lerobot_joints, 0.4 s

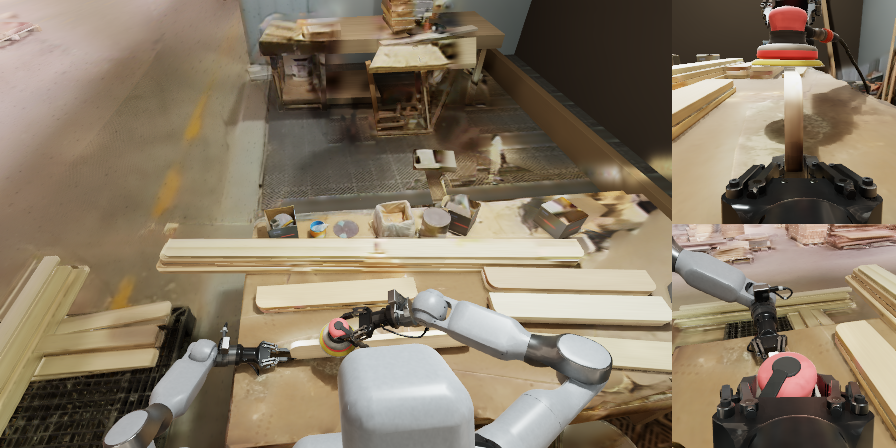R joints -151 -29 109 111 72 -15 -32, 430 21 169, 12 87 -48, 99 -15 -4, 62. L joints 13 -29 47 -70 -66 -28 75, 429 176 13, -1 -98 -21, -100 1 0, 19. Camera -99 48 1164, 70 -4 -71, -8 -100 -2
{"right_j1.pos": -150.7, "right_j2.pos": -29.1, "right_j3.pos": 109.4, "right_j4.pos": 111.1, "right_j5.pos": 72.4, "right_j6.pos": -15.1, "right_j7.pos": -31.6, "right_grip.pos": 71, "left_j1.pos": 12.6, "left_j2.pos": -29.1, "left_j3.pos": 47.4, "left_j4.pos": -70.0, "left_j5.pos": -66.2, "left_j6.pos": -27.7, "left_j7.pos": 74.6, "left_grip.pos": 22}

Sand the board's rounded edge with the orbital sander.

{"right_j1.pos": -151.5, "right_j2.pos": -32.7, "right_j3.pos": 109.8, "right_j4.pos": 111.2, "right_j5.pos": 73.8, "right_j6.pos": -14.8, "right_j7.pos": -28.2, "right_grip.pos": 25, "left_j1.pos": 12.4, "left_j2.pos": -29.1, "left_j3.pos": 47.6, "left_j4.pos": -70.0, "left_j5.pos": -66.2, "left_j6.pos": -27.8, "left_j7.pos": 74.6, "left_grip.pos": 0}
